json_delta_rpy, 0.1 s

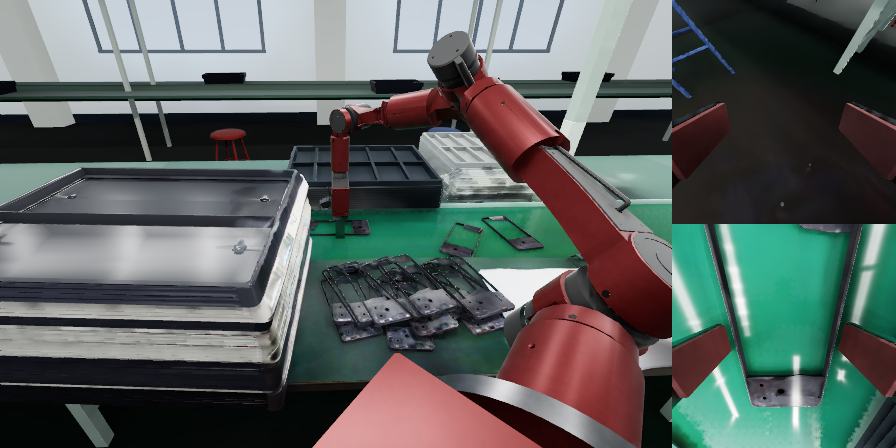R 584 -631 0, 0 0 -100, 68 -74 0, 92. L 575 406 -357, 75 -2 -66, -2 -100 1, 91. Base. Head -48 30. Camera 67 -39 456, 58 -64 -50, -74 -67 0

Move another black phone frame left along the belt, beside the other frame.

{"right": {"position": {"x": -0.7, "y": 0.0, "z": 2.5}, "rotation": {"roll": 0.0, "pitch": 0.2, "yaw": 0.1}}}
